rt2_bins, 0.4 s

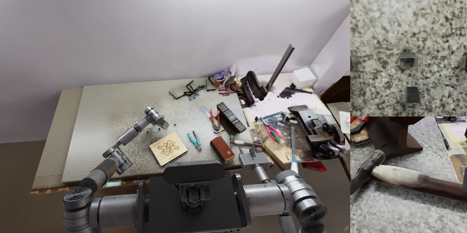R 360 -416 85, 91 1 -41, 2 -100 2, 80. L 600 125 25, 20 -16 -97, -62 -78 0, 80. Camera -95 45 1246, 53 -2 -85, -7 -100 -2

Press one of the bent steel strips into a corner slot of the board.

0 128 128 128 128 128 128 0 127 128 126 128 128 130 128
